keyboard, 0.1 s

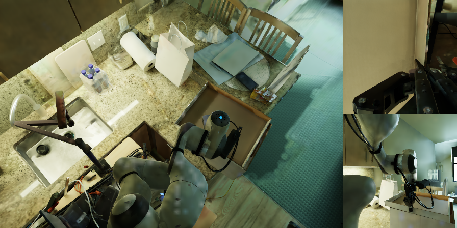R 196 1068 376, 3 100 4, -58 5 -81, 3. Camera 1489, 1 89 46, 100 -1 0

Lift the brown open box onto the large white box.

> a1 w2
